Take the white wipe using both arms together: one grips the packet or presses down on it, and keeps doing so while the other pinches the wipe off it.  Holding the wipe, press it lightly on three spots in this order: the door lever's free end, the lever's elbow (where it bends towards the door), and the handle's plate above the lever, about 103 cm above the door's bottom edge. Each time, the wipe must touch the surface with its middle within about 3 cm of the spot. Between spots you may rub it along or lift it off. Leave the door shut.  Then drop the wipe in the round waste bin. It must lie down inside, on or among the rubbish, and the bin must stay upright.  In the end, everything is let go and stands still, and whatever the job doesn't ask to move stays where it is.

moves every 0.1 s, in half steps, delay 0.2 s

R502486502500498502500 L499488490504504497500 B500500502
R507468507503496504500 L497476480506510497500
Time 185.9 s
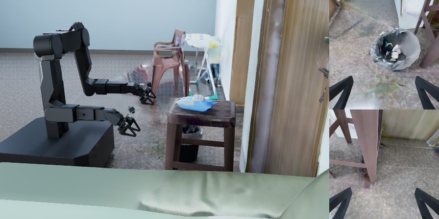C520 R461671629582554480486486402100e344646640 L480670765584554498487516402099e365645787

R515420506503492508500 L495444454513522492486
R527376504501488510500 L493416438522530487486
R544332500501486506494 L493392422525536480479
R547324503503486508494 L493382412527540480487
R547330505503488510493 L496382402527542480480
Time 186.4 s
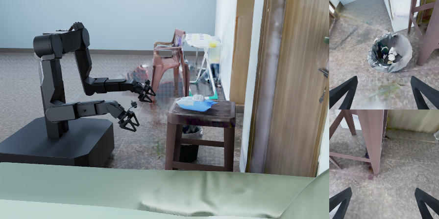C520 R461660631573567487493489401099e350644636 L479661755585553490473527408082e367644789

R549338505504490514500 L495384398525542478488
R558344508505494518493 L490398390525540480482
R567348513505498519495 L487410387525538480488
R576372521507500523493e625230278 L488420378522536483482
R561406491490504540500e616194309 L486428375520534483489
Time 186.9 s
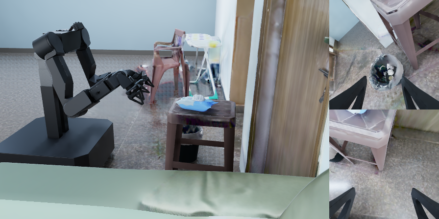C520 R472622635562579500502499400087e377630626 L476637730584546472449552431051e380640791

R553434486494510539500e598248395 L484438363518534485485
R548442485492512529500e579310456 L478444350516534488491
R529468480490508512500 L481454351514532488485
R507508489497502507500 L483466355515530490491
R497522496 L483476355517530492486
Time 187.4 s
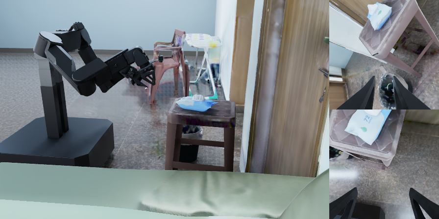C520 R484601639546589501501501400082e399584600 L473622701580543458441570460026e399635781

R498514498e498468486 L483474353519530491491
R498512498e498458484 L484472363517526492491
R500496488492500499500 L484474373515524494500
R504488499 L487486407510518497493
R503496506 L491492439506512497500
